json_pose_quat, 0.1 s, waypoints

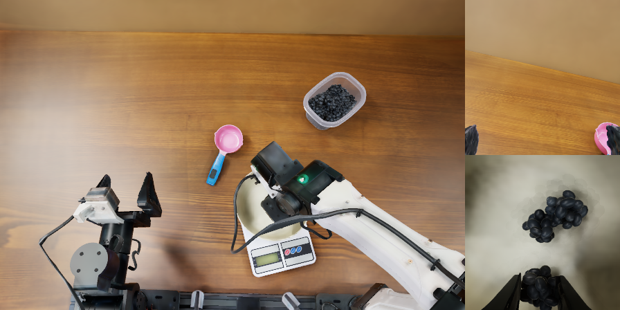R 218 -75 94, 9 1 -100, 62 -78 5, 20. L 245 248 188, 100 -1 -10, 1 -97 23, 88. Camera 71 33 827, 34 1 -94, 2 -100 0
{"right": {"position": [0.218, -0.075, 0.094], "rotation": [0.009, 0.943, 0.329, 0.046], "gripper": 0.020}, "left": {"position": [0.245, 0.248, 0.188], "rotation": [0.084, 0.736, 0.083, 0.667], "gripper": 0.088}}

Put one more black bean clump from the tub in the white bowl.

{"right": {"position": [0.214, -0.072, 0.073], "rotation": [0.011, 0.944, 0.327, 0.035], "gripper": 0.028}, "left": {"position": [0.245, 0.248, 0.189], "rotation": [0.084, 0.735, 0.083, 0.667]}}
